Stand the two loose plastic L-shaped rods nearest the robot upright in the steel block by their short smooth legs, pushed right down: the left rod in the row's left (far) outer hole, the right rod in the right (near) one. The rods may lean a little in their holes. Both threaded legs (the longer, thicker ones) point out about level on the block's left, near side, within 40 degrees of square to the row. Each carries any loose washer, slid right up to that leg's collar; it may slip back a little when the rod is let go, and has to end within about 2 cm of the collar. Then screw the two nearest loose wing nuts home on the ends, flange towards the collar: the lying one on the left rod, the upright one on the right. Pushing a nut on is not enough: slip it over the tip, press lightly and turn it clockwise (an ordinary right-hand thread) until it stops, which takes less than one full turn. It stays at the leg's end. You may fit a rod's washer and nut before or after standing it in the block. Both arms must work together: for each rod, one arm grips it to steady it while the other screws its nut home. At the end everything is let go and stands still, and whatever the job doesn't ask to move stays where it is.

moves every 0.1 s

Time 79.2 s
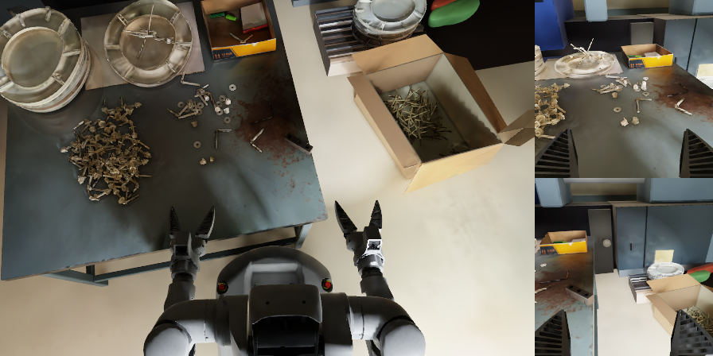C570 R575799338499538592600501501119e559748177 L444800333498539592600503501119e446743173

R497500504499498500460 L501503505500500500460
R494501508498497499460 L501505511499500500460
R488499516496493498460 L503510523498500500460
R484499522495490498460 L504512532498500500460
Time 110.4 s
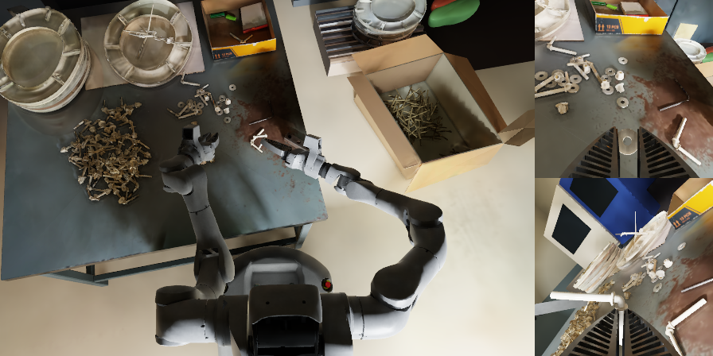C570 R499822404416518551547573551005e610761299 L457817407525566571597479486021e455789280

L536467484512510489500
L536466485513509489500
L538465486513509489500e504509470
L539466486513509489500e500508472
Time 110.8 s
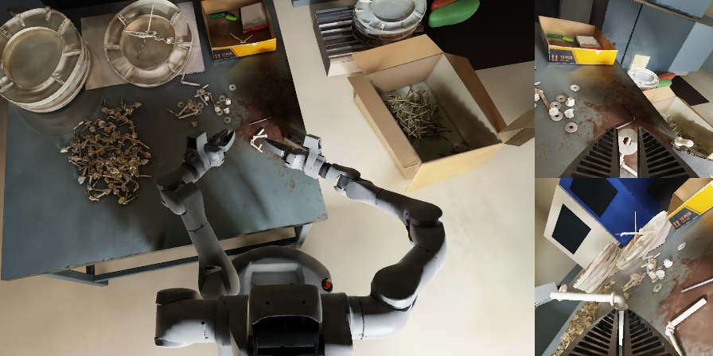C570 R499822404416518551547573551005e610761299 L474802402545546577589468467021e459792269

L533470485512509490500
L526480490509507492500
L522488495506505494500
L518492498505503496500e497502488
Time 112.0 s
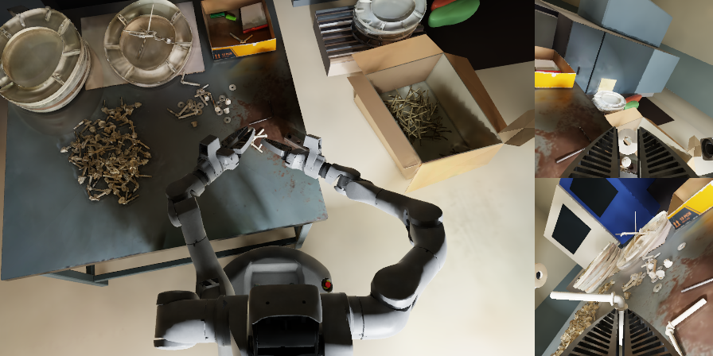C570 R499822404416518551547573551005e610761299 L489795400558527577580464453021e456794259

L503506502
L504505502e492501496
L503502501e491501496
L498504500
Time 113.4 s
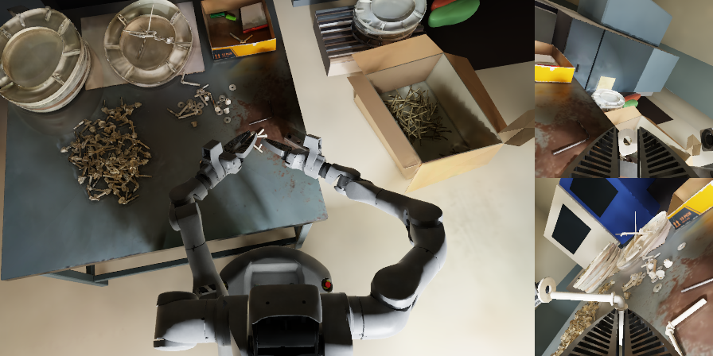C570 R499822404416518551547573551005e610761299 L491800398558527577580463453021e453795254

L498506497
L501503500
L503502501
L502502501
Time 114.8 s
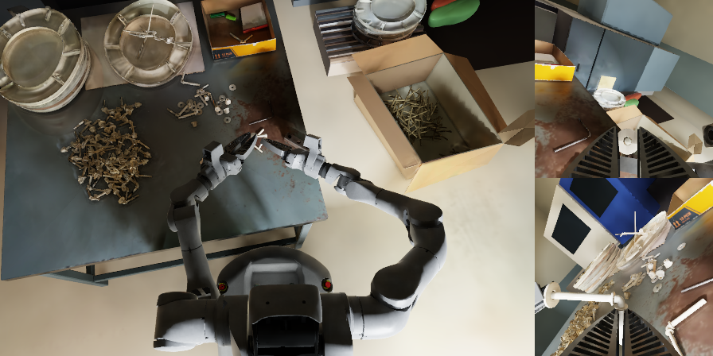C570 R499822404416518551547573550005e610761299 L491801398558528577580463453021e447795253

L500502498
L500502498
L501501498
L502500499
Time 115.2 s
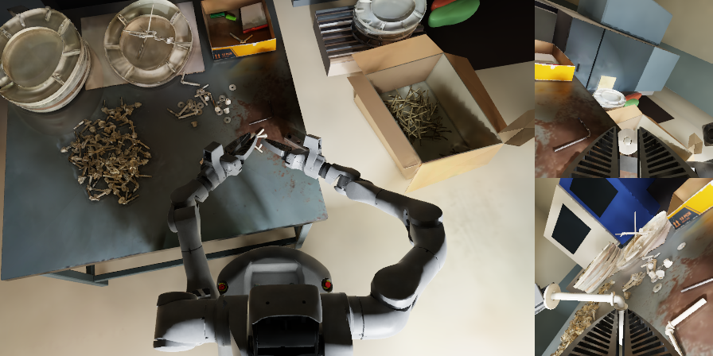C570 R499822404416518551547573550005e610761299 L491802398558527577580464453021e447795252

L501500500
L501500501
L500500501
L499501502
L500501501e493499500
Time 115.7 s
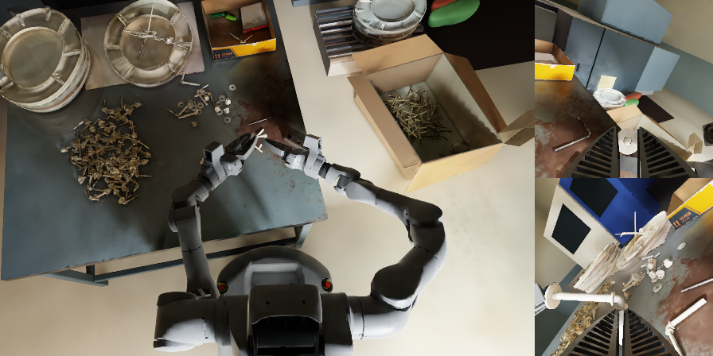C570 R499822404416518551547573550005e610761299 L492802398558528577580463453021e447795252

L500501500e493499498
L500501500
L501501501
L501501502
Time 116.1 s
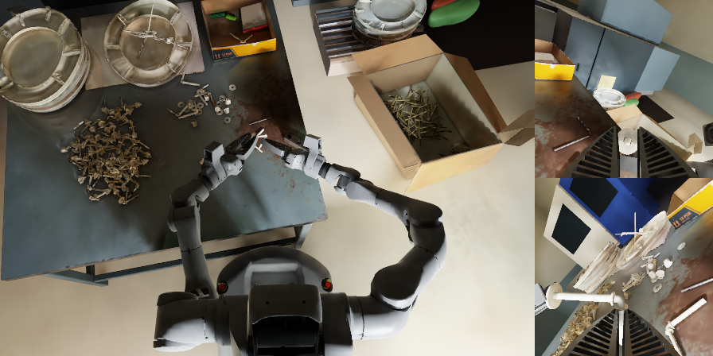C570 R499822404416518551547573550005e610761299 L492802398558528577580463453021e446794252

L501501502
hold
hold
hold
hold
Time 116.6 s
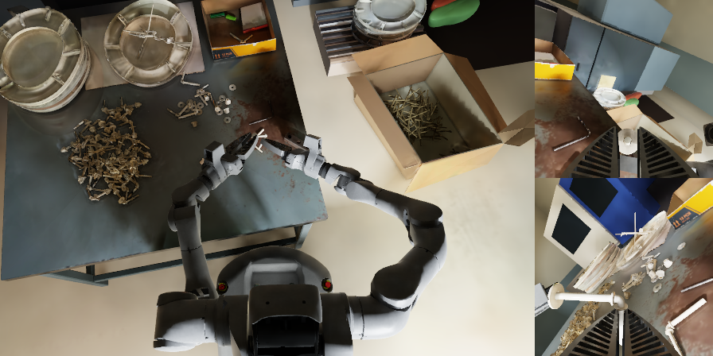C570 R499822404416518551547573550005e610761299 L492803398558528577580463453021e446794252

hold
hold
L502502502
L504505503
L508510506
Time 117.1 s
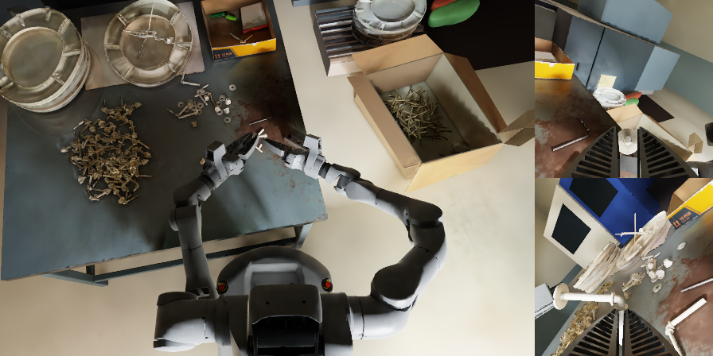C570 R499822404416518551547573550005e610761299 L493804399558528576580463453021e446794253

L512514509
L508510507
L506507506
L506508506
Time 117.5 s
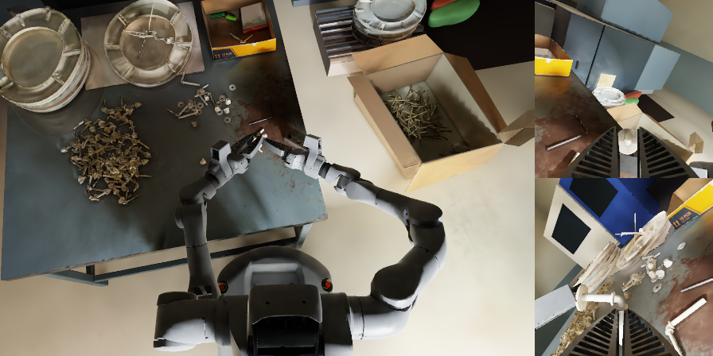C570 R499822404416518551547573550005e610761299 L497808402558528576580463453021e447795254

L507509506
L505507505
L505505504e496499502
L504504504e495499502
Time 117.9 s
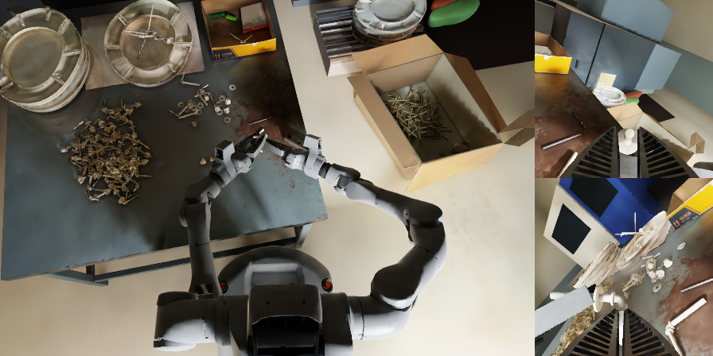C570 R499822404416518551547573550005e610761299 L499811404558528577580463453021e448794255

L503504503
L503503503
L503502502
L503501502
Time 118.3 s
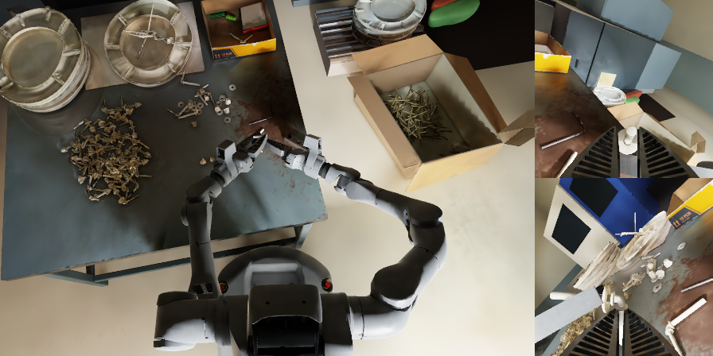C570 R499822404416518551547573550005e610761299 L500813405558528577580463453021e447794256

L502501502
L502500501501500500517
L501500500501500500517
L501500500500500500511
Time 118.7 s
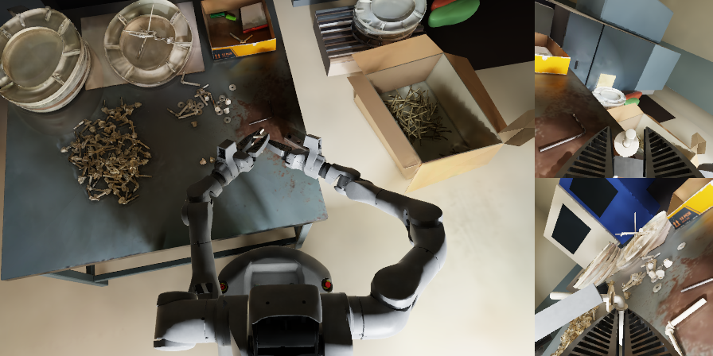C570 R499822404416518551547573550005e610761299 L501813405558527577580464452035e447794256

hold
hold
hold
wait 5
L497498497
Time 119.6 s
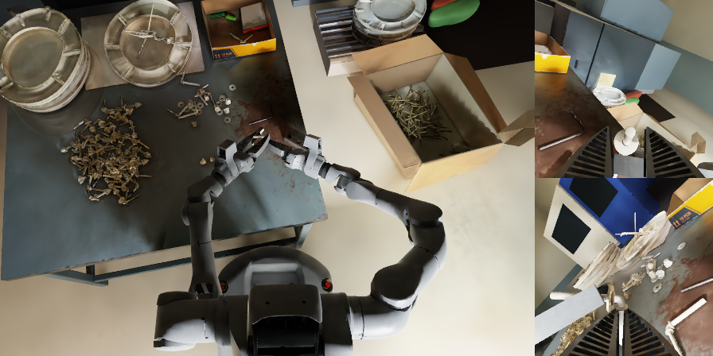C570 R499822404416518551547573550005e610761299 L501813405558528577580464453036e447794255

L494496493
L486493485
L479490478
L476487476
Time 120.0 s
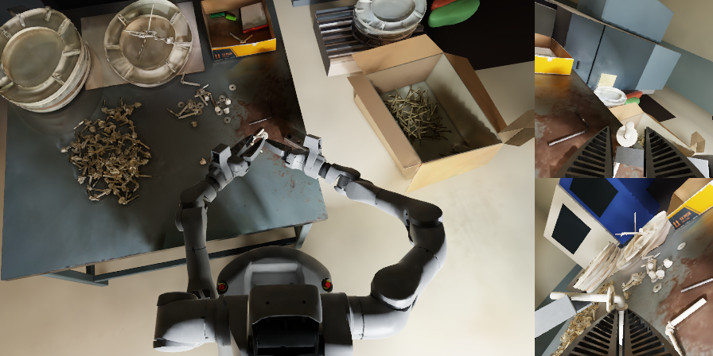C570 R499822404416518551547573550005e610761299 L495809399558528577580464453036e445794251

L475485477
L478487482
L475490485500502501500
L469492487500503502500
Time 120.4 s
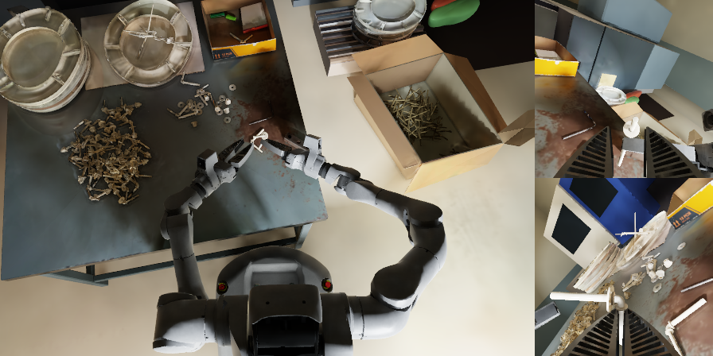C570 R499822404416518551547573550005e610761299 L485805392558528576580464452036e440794246

L474494491500502502500
L476505496501505505500
L473514500501508507500
L474514503501506507500
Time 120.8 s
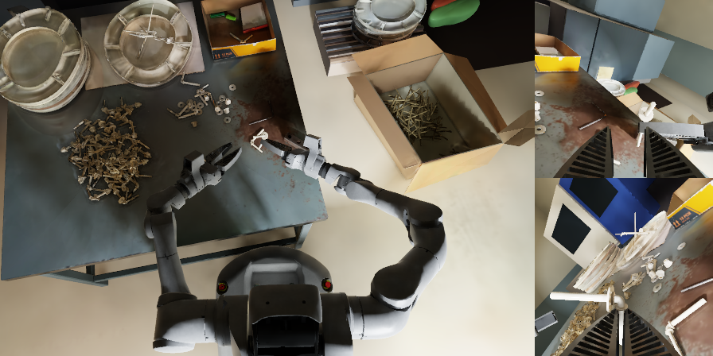C570 R499822404416518551547573550005e610761299 L476808390561532572579469447036e431791247

R501500500500500499495 L477515506501507507500
R501500501501500498495 L477521507502509509500
R501500502502500497495 L473525509502509510500
R503501503504500495495 L474525508502510510500
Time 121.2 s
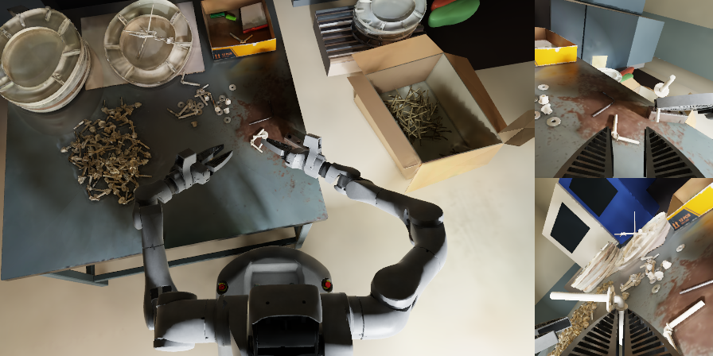C570 R499822404417520552549570552005e611760299 L467818392566539564574479436036e418785253

R504501503505500493495 L473525508501510510500e468477523
R505500504506500493495 L471525509502509510500e469475524
R506499506507500492495 L469523507502509509500
R507500506507500490495 L469521506502510508500
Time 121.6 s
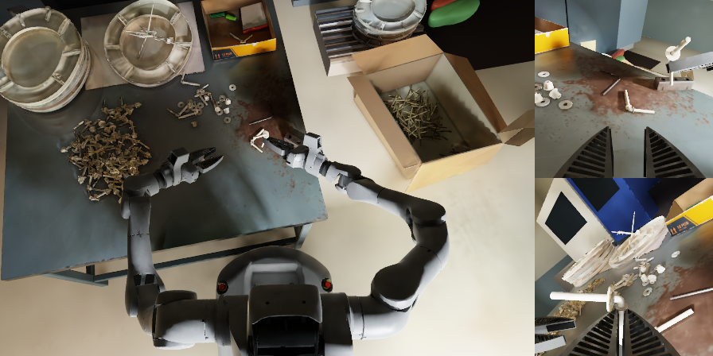C570 R501823406419524553556560557005e612758300 L457829393569547555567489426036e408777262

R506499507507501490495 L470519506502510508500
R504498505505501494495 L478511506502506506500e484478521
R503498503504500495495 L482508506502505505500e486478518
R504500503504500495495 L479509504502505505500
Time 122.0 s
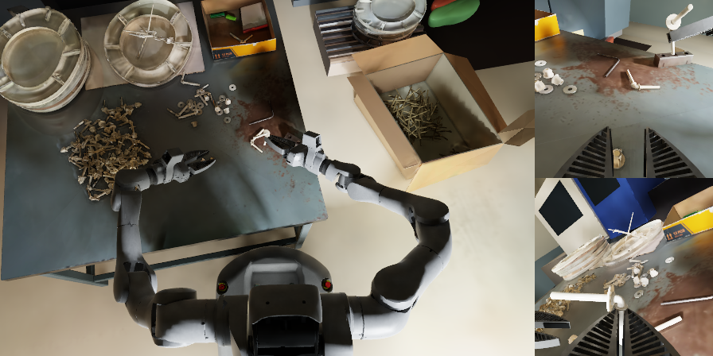C570 R503822408422527556561551561005e613756300 L449837394570552549560495420036e403769270

R504499504504500495495 L481506505502505503500
R503500502503500496495 L486505504501504503500
R502500502502500497495 L488503504501503502500e494484515
R502500502502500497495 L491502503502503502500e493484513
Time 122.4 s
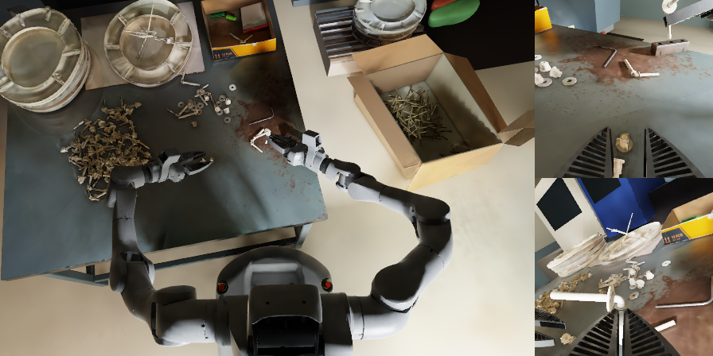C570 R503822409423529557563545563005e613755301 L445840393571555544555497416036e402765277

L489498504
L492497504
R501500500501500499495 L494499503501501500500
R502500500502500498495 L495500502501502501500e497489510
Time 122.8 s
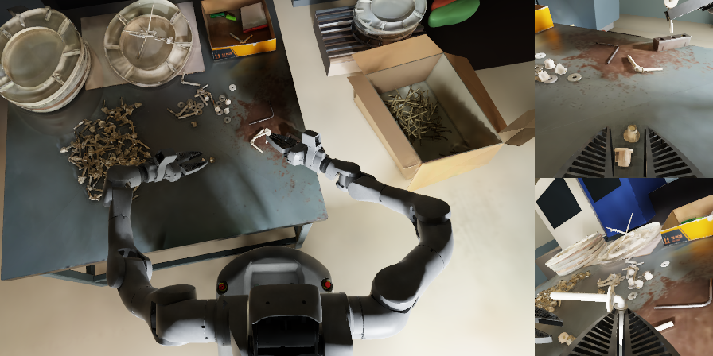C570 R504822409423529557564544563005e614755301 L443842394571555544553499415036e401762279

R502500501 L496500503e497488510
R501500501501500498495 L490498505501501501500
L492497504
L497496503
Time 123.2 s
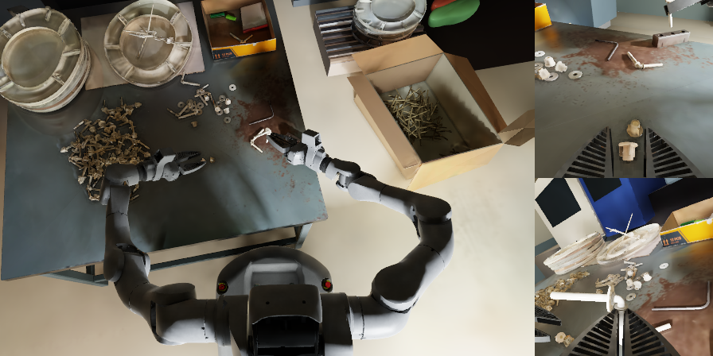C570 R504822410424530558565542564005e614755301 L441842394571556543552499415036e401759283

L500498501
hold
L500498501
L500498501
hold
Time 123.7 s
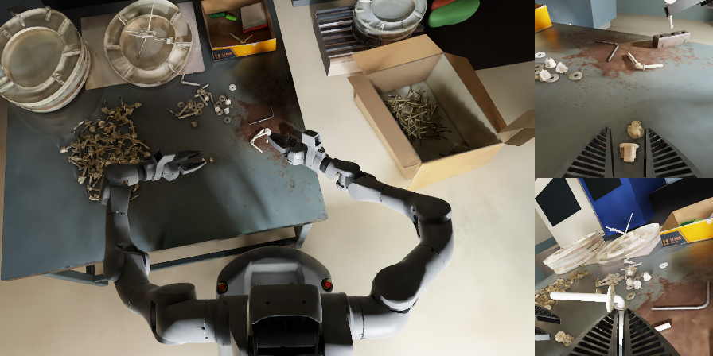C570 R504822409424530558565541564005e614755301 L441842395571556543552500415036e401759283

hold
hold
L501502500
L502503500500501501500
L503507501
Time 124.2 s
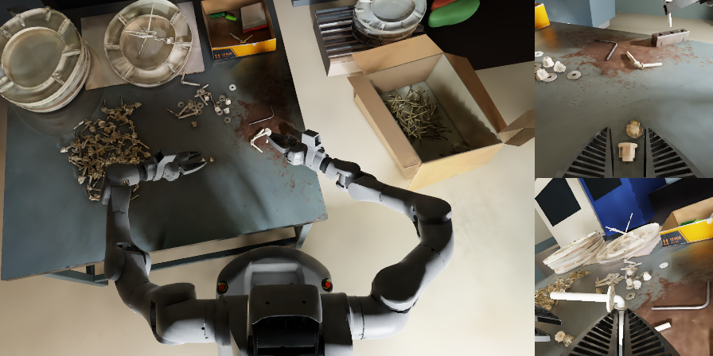C570 R504822409424530558565541564005e614754301 L441843395571556542551500414036e401759284

L503509502500502500500
L503510501e506494517
L503508504e506493516
L497504506
